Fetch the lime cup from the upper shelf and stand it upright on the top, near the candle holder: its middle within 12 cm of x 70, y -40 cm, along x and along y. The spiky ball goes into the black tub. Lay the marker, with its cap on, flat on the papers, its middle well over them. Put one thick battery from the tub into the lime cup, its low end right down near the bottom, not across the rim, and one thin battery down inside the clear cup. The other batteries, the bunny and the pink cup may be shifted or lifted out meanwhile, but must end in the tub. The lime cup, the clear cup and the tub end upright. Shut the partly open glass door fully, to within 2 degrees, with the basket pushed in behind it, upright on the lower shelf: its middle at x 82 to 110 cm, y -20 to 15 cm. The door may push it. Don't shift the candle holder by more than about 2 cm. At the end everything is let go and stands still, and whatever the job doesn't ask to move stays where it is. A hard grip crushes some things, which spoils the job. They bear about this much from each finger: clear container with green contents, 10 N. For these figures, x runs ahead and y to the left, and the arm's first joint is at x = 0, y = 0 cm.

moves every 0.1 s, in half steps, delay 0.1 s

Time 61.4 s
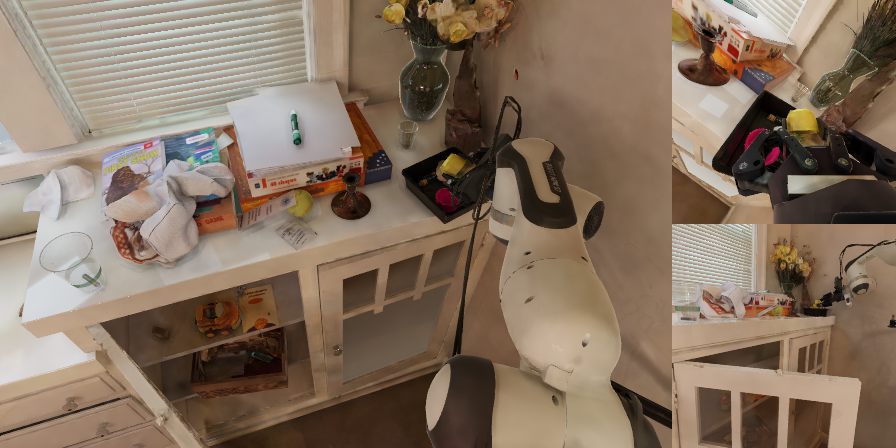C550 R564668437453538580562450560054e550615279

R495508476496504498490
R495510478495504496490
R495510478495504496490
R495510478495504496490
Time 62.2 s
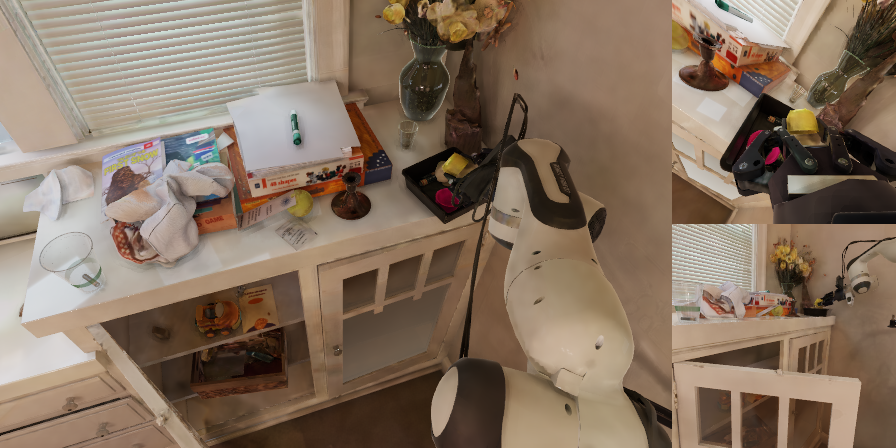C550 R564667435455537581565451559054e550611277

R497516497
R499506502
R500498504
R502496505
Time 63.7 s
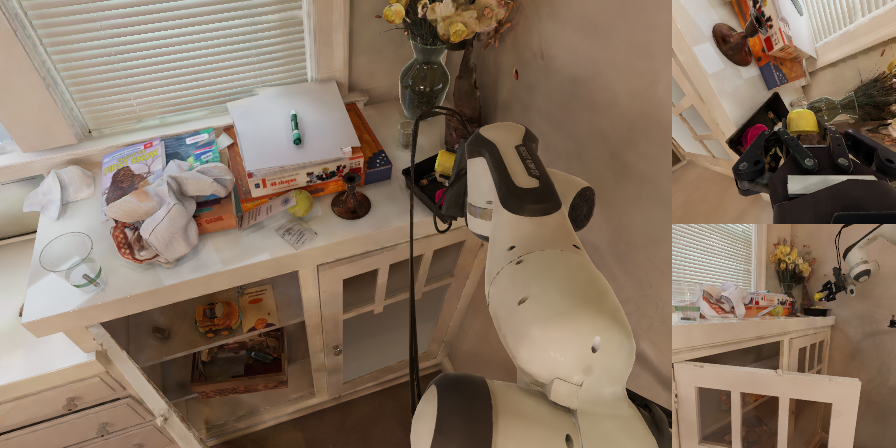C550 R552658426465551579503417555054e541596267

R363526386514440379490
R363530390514438379490
R364538407514436386490
R363544424511436391490
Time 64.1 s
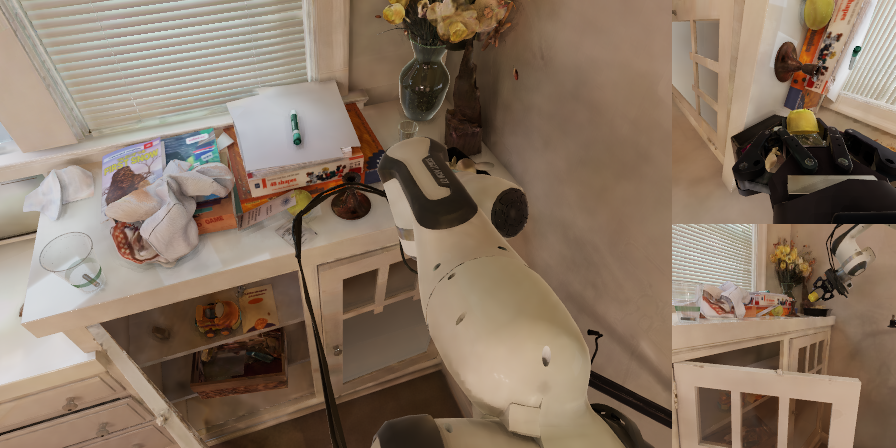C550 R532661414475560576447426541054e531588260

R366550442510436399490
R366552456510436404490
R375552466509438412490
R385550473509442416490
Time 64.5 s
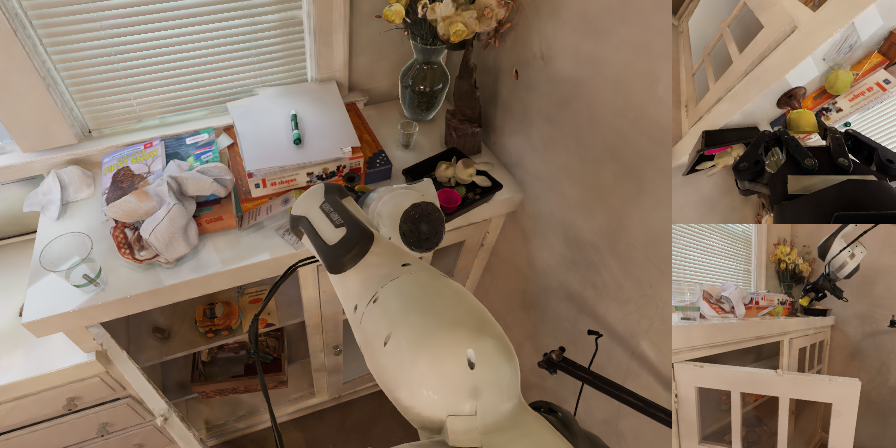C550 R509668406483566573408463513054e523585257

R414554488510456434490
R436558502510468452490
R465560515509482471490
R488562527508490482490
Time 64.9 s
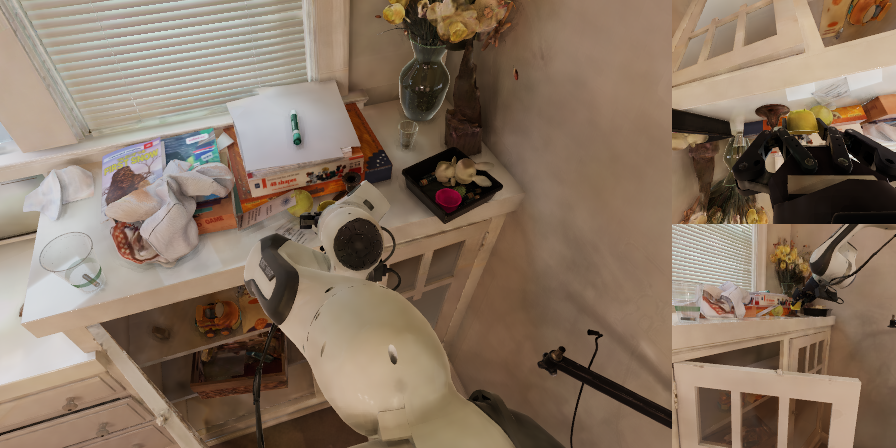C550 R493677402488567573401495489054e515587259

R501556531508494488490
R500550535508494493490
R497532531507496494490
R496516529506496496490
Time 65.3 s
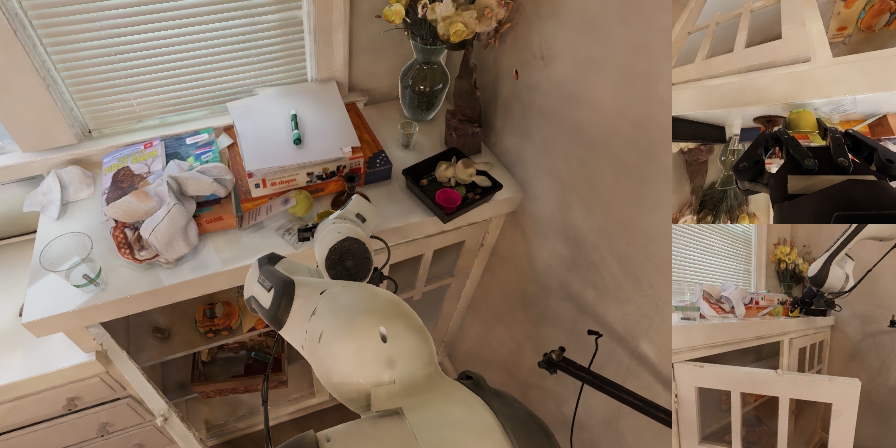C550 R494685404490566575401499488054e515590263

R493506525503496497490
R492504523503494497490
R493504521
R495504522
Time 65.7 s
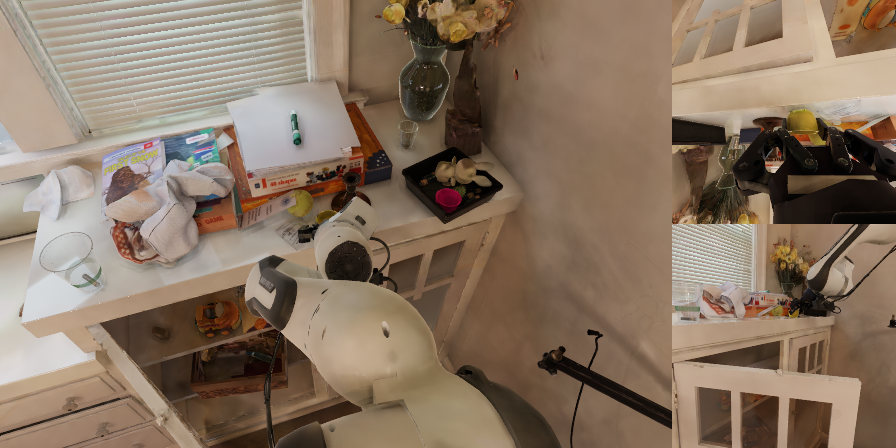C550 R494685404490565575401499488054e515591265

R496506518
R496504514
R497504507
R497504503
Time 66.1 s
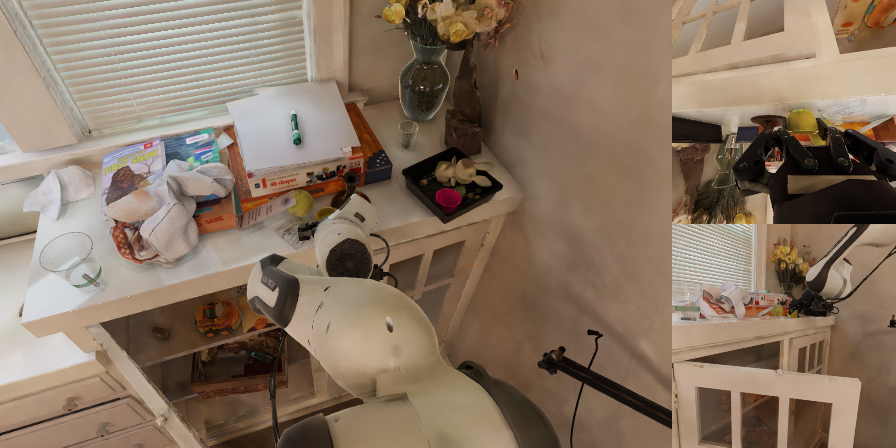C550 R493685407490564576401501486054e516592267

hold
R499504497
R500504496
R500504496
R500504496
R500502496497500501514
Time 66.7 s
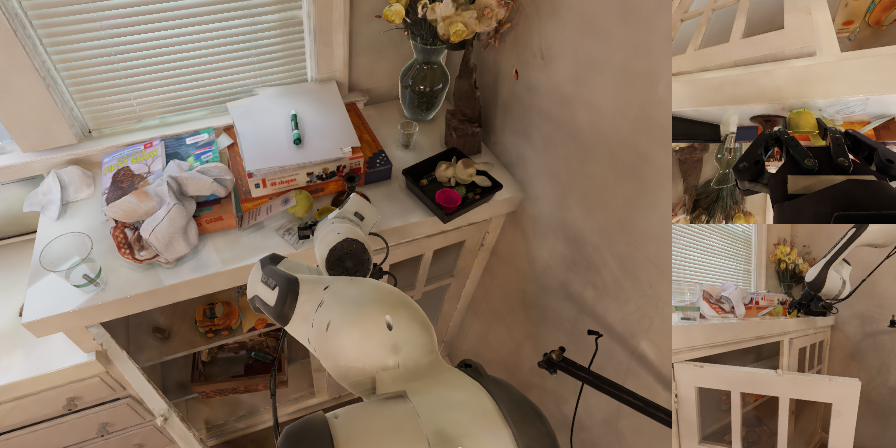C550 R493685407489564576401501486054e516593267

R500502496497500501514
R500502496497500501514
R502500496497500501507
R503478484
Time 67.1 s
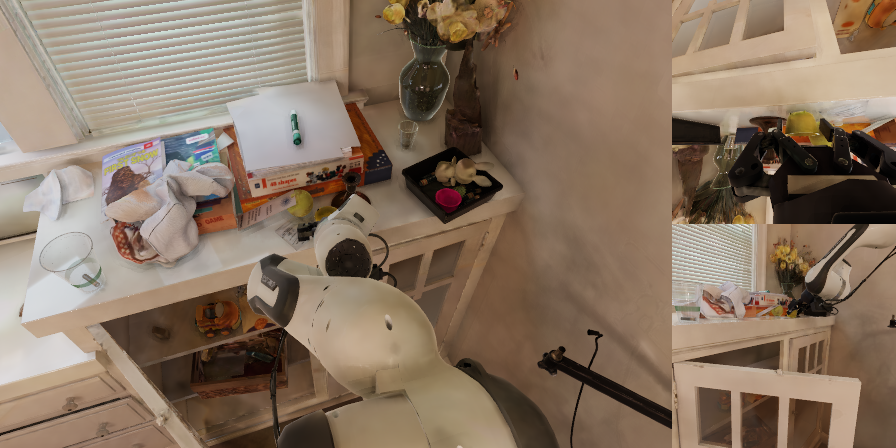C550 R493686407489564576401501486068e516593267

R505456469
R508430453499498497500
R511412437498498495500
R512404433497490483500
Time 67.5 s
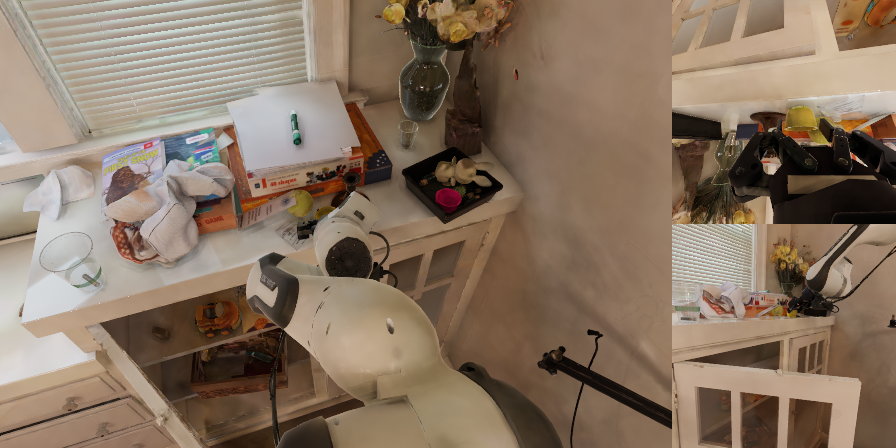C550 R493682406489563577401501485068e515591264

R510404432496484474500
R510412443495478467500
R512424453495474463500
R531440470493468453500
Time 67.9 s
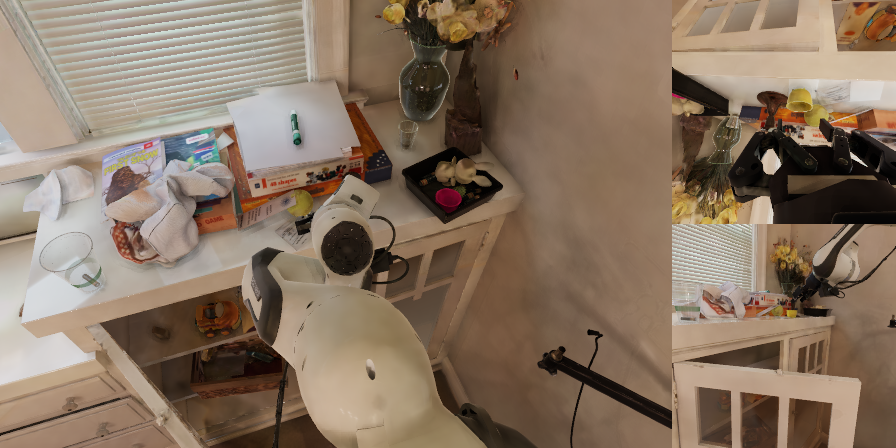C550 R494667400492566575405517475068e512583253

R547452484490464443500
R576462506487454426500
R594462525485444412500
R605462545480436401500
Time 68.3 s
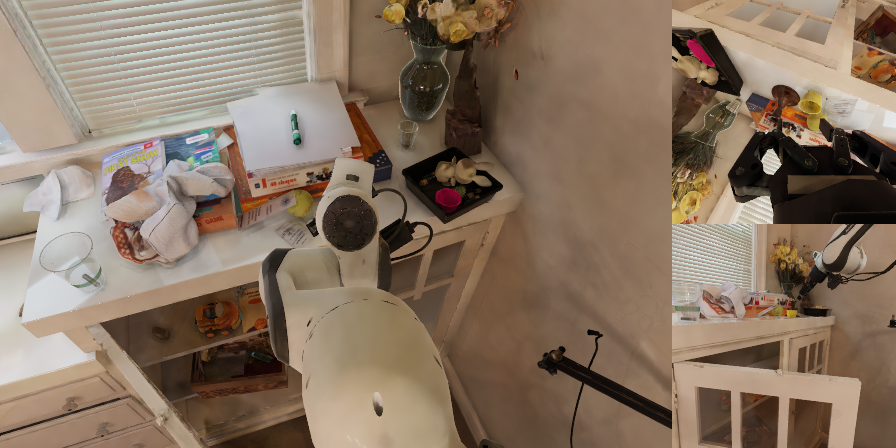C550 R502663399499571571420542457068e512581249

R610462558478432396500
R609476575476428397500
R604490586472428400500
R595506597468426405500
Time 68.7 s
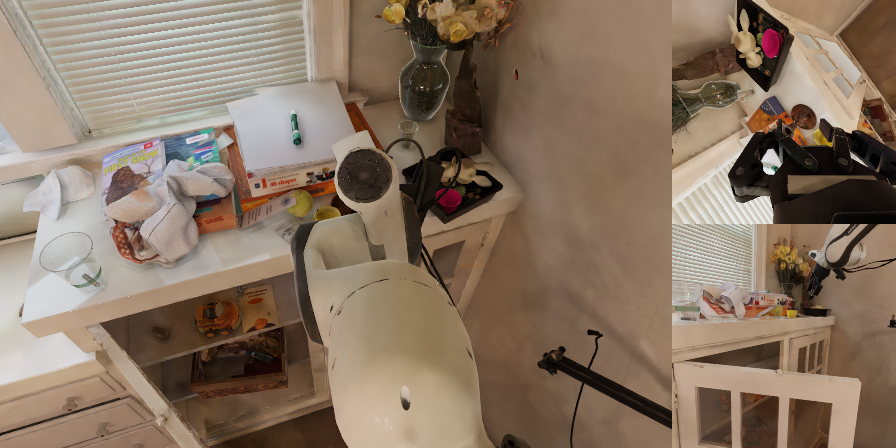C550 R523659406515576563478565427068e514584254

R588516607464426409500
R580520610461428415500
R577520613462432419500
R559514599468444433500
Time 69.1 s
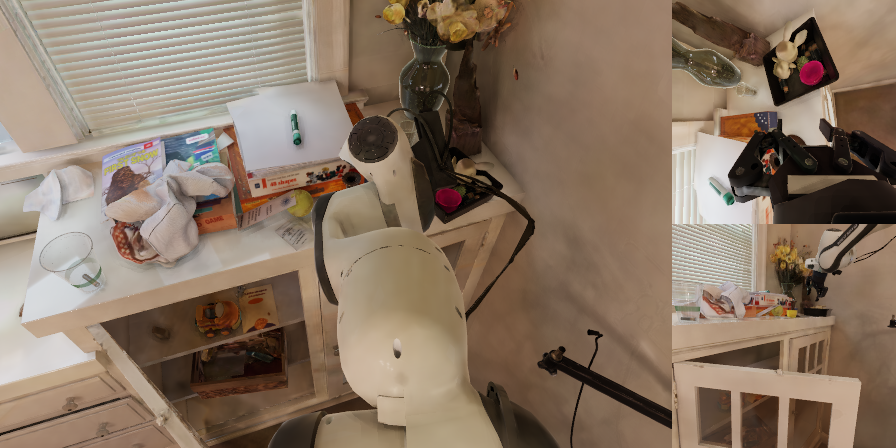C550 R538663417528578555535545418068e514592266

R545508586475454447500
R521500562486472467500
R505492544493484482500
R494486528500492491500
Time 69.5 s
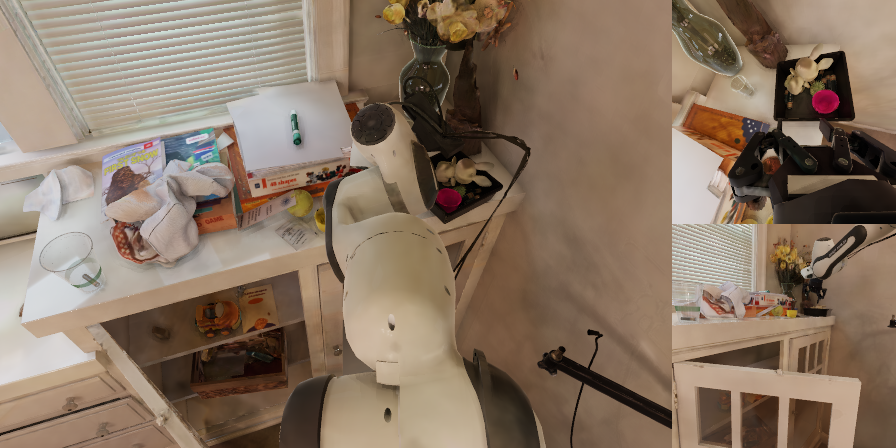C550 R545666425535578552556527422068e515601275

R487482518
R488482512
R489484510
R490490509
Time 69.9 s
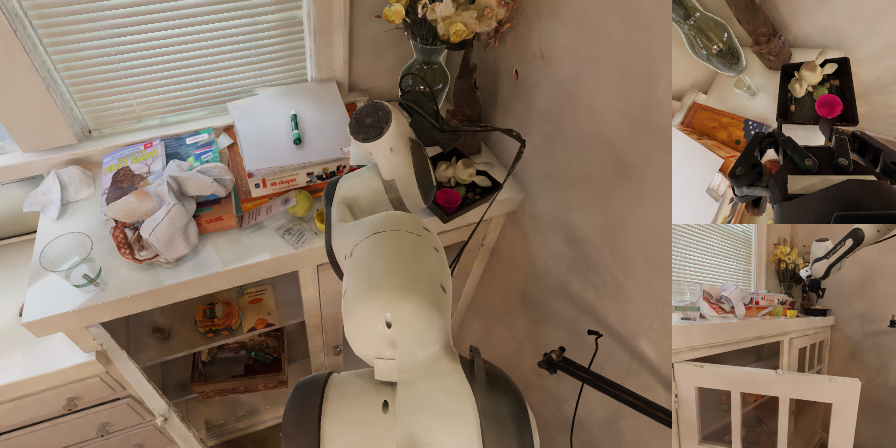C550 R545665427536577553559525423068e515602276

R493496506
R497500503
hold
hold
